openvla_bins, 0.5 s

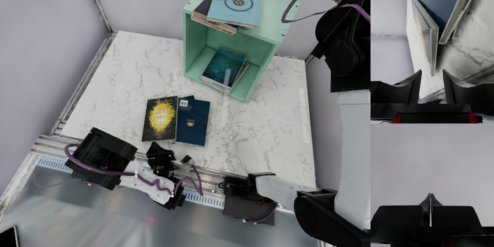R 390 -217 283, 78 -56 27, 2 -41 -91, 0. L -111 95 691, 7 -70 71, 23 70 67, 43. Camera 717, 0 -42 -91

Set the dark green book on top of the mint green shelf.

128 128 128 127 128 127 2 128 127 129 128 128 128 128
